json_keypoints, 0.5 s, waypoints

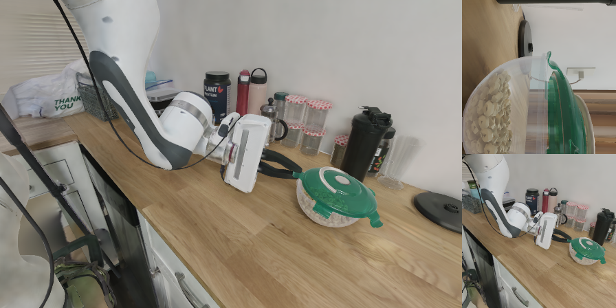R 497 -175 118, 33 -94 -13, 7 -11 99, 9. Camera 83 -343 394, 65 58 -49, 68 -74 3
{"arm": {"points": [457.8, -63.1, 133.6, 496.4, -173.7, 104.0, 498.4, -176.9, 132.7]}}

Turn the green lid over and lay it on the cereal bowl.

{"arm": {"points": [464.4, -54.9, 119.1, 508.9, -164.9, 98.9, 509.7, -166.5, 118.8]}}
